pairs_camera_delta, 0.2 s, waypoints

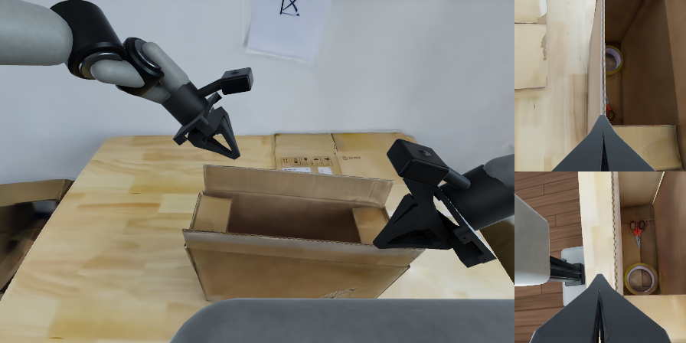R 164 91 329, -67 56 49, 9 -59 80, 0. L -42 -32 442, 61 66 44, -9 60 -79, 0. Base. Camera 671, 1 -69 -72

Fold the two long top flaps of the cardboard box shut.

R: position x=-17 y=+21 z=-11 rotation rx=-3.0 ry=-0.4 rz=-0.2 | L: position x=+14 y=-9 z=+22 rotation rx=-2.6 ry=-0.7 rz=+0.8 | base forward=+0 left=+0 turn_left=+0.0
